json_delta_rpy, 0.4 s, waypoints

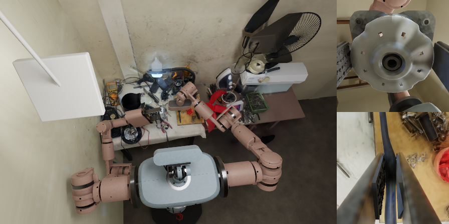R 542 -90 50, 25 -2 -97, -5 -100 1, 9. L 393 40 325, -1 -97 25, 1 25 97, 75. Camera -134 34 1344, 46 -3 -89, -11 -99 -2

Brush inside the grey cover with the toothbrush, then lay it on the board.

{"right": {"position": {"x": 1.4, "y": 0.7, "z": -12.9}, "grip": 0.00}, "left": {"position": {"x": 0.6, "y": 0.3, "z": 0.8}, "rotation": {"roll": 0.3, "pitch": -0.4, "yaw": -0.2}, "grip": 0.42}}
